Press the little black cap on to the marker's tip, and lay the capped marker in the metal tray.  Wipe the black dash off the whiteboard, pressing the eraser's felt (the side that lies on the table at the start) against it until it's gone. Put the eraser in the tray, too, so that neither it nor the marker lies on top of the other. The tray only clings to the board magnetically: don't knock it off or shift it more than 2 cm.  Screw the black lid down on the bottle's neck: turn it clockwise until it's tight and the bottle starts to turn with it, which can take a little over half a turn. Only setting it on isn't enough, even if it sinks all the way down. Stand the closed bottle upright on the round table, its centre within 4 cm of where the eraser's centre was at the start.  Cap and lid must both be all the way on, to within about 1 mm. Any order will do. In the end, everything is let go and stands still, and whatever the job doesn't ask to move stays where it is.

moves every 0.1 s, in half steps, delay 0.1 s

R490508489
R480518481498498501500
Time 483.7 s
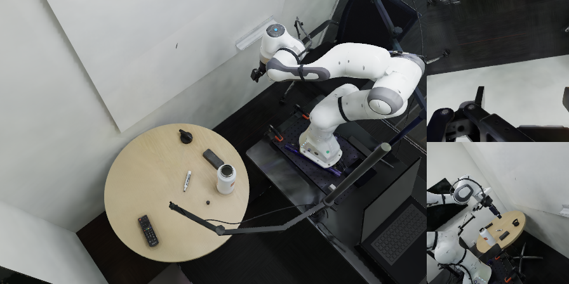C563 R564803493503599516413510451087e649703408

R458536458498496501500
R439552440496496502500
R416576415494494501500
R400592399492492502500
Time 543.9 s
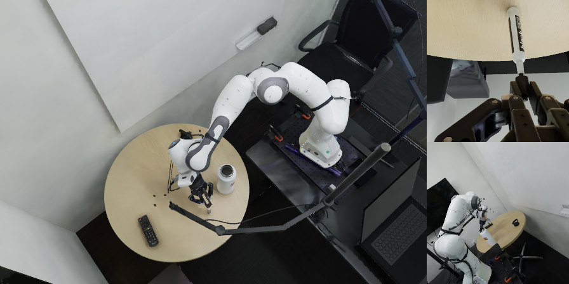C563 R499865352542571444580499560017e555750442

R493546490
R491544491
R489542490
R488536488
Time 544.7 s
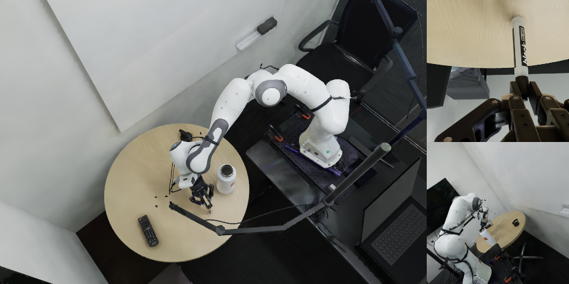C563 R499870352542571444580500560017e554753442

R489530492
R489530492
R489530492
R489530492
R489530492
R490518493
R491508495
R491482500
R493458503
R490420516
R491390528
R476382571503502496490
R460390609508504494490
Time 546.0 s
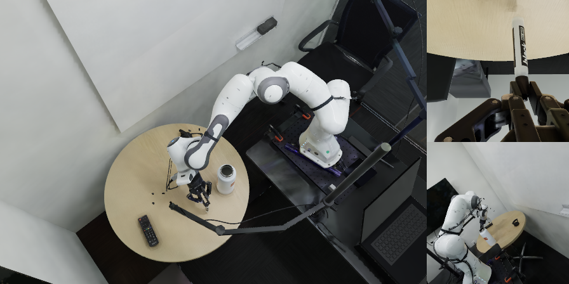C563 R496861354541572444580502560017e556748443

R485414644521512493490
R512434662531522490490
R543450672541526490490
R566456675548528489490
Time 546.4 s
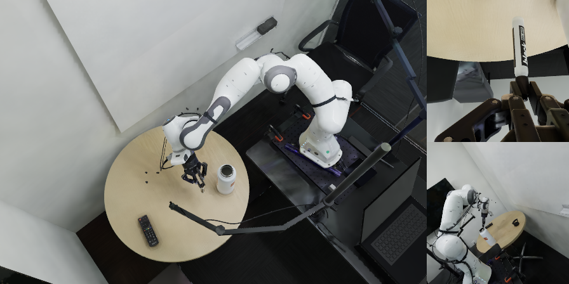C563 R491848375538576447583497555017e562737449

R577454676552528489490
R580452677555528490490
R579452679556528492490
R579452679556528492490
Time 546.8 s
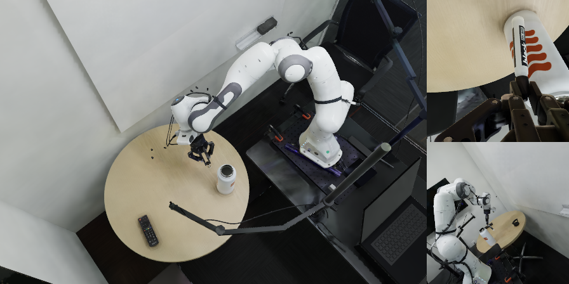C563 R497843397535583456589485542017e572724452

R577452680556528492490
R576452678556528492490
R573454676554528493490
R572454674554528493490
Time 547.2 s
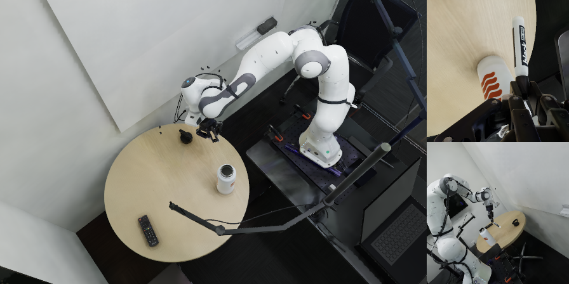C563 R506835428532592475594473521017e587710449

R569456673554530493490
R567458672554530493490
R562460672556532496490
R560462673555532499490
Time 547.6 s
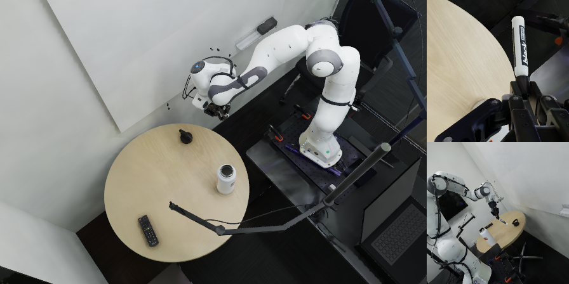C563 R515828454531595493595469500017e598704447

R557466674556534502490
R551468675558534506490
R544474676561536512490
R540478676560536516490
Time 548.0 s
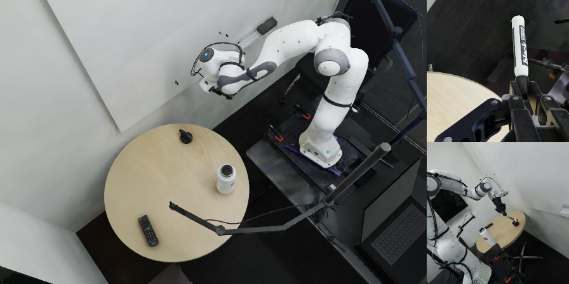C563 R524822482531594512593473476017e605701446

R535482675560536520490
R534484676561536522490
R529486676562536524490
R525488672561536527490
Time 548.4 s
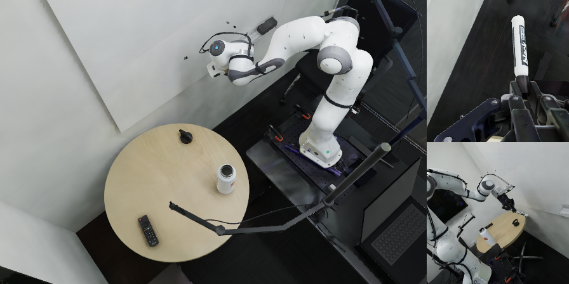C563 R531819510527590534588492453017e609700446

R519492663560534529490
R515496656558532530490
R510500650556530529490
R504506646553530528490
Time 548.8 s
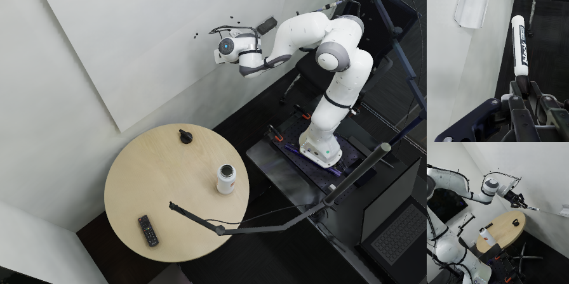C563 R537815535523580555577519439017e611700449

R499508646553528528490
R493508651553528528490
R490516650548524528490
R489526646543520526490
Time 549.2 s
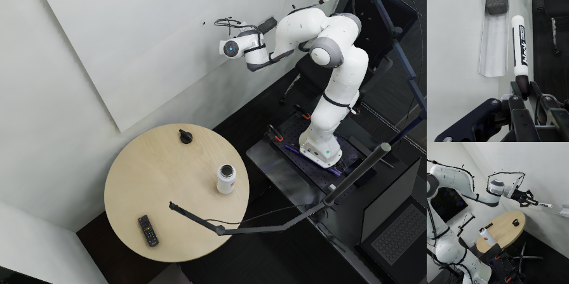C563 R542813553524568569565541436017e609702454

R491548632531514519490
R491564619522508514490
R489582604516502510490
R489592595511500508490
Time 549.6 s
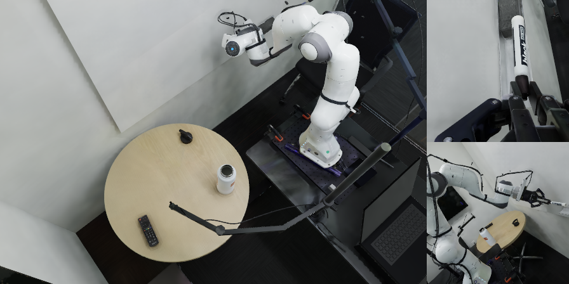C563 R547816571526559577554557438017e603706462

R484588576507498506490
R477580559504496505490
R469570543506494504490
R467562533507494506490
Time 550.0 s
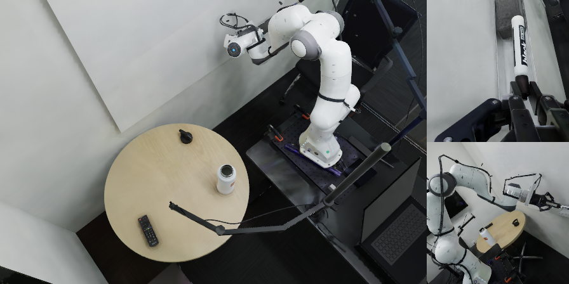C563 R550827581527557577552559438017e598712471

R468554526505494506490e478538543
R469548523505496506490e483534539
R470540521504496505490
R469536519504496505490
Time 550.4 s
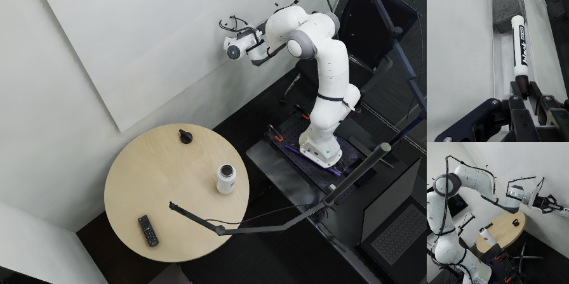C563 R550832583527557578553559439017e596715474

R469532514504494505490
R469528514505494506490
R471526513505496506490
R471526513505496506490
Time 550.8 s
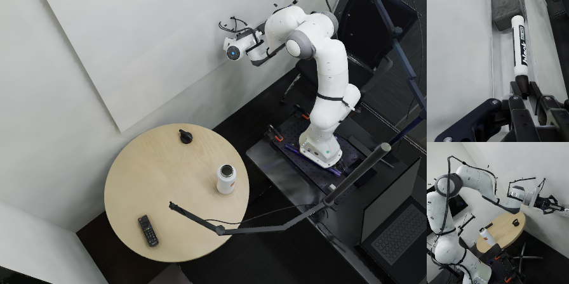C563 R550834584527557578553559439017e595716475

R470524512504496505490
R472524511504496505490
R472524511504496505490
R472524511504496505490
R476520511504496503490
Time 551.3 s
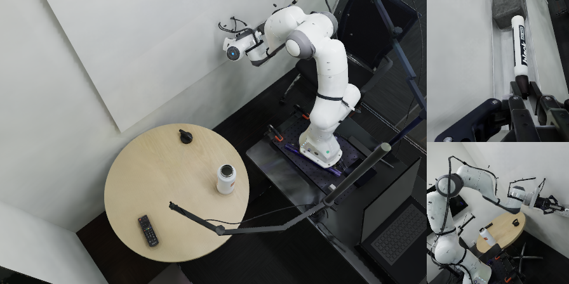C563 R548835584526556578552560439017e595717476

R485514509
R492506506
hold
R502494499
